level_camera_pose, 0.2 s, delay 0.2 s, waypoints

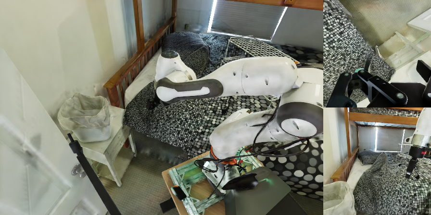R -17 686 639, -13 99 4, -84 -9 -54, 88. Camera 970, 0 72 69, 100 0 0
R496672410487599504416491446088

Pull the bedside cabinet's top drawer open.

R484675413481598503421486440088
